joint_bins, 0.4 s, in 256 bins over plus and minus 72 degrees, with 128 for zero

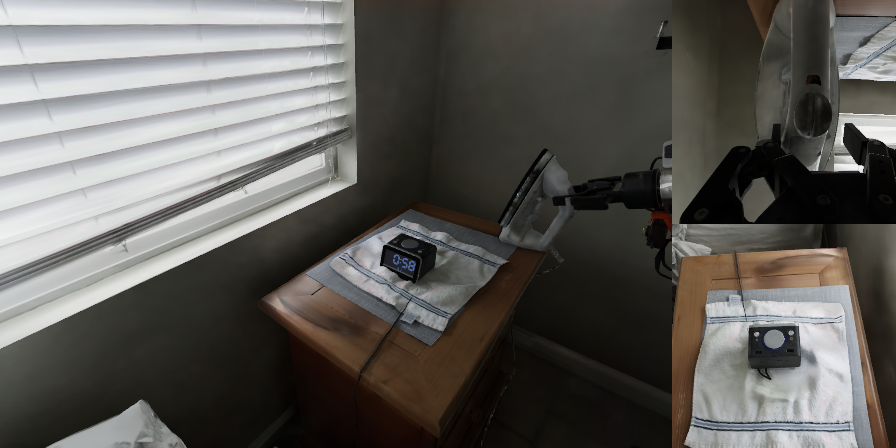R joints -129 83 41 -149 -46 213 -71, 391 -302 148, 93 -10 -36, 9 100 -4, 63. Camera 313 563 479, 59 -66 -47, -76 -65 -5

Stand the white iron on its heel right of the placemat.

128 128 128 128 128 129 128 255
